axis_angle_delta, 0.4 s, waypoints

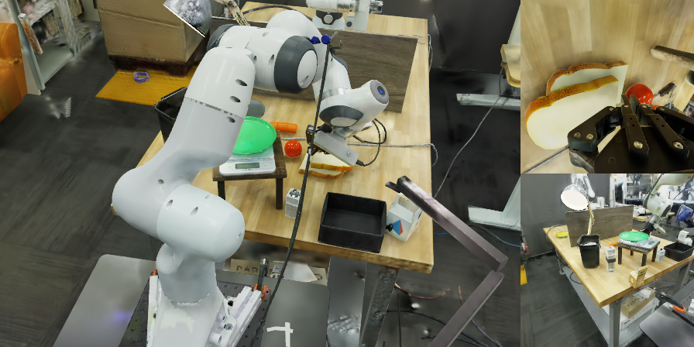R 637 -191 66, 27 47 -84, 4 87 50, 9. Camera -565 -254 1017, 74 14 -66, 19 -98 0

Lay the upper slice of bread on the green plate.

position: 0.5 -5.6 1.5; rotation: 0.04 0.56 0.83 2.1; gripper: 4.4
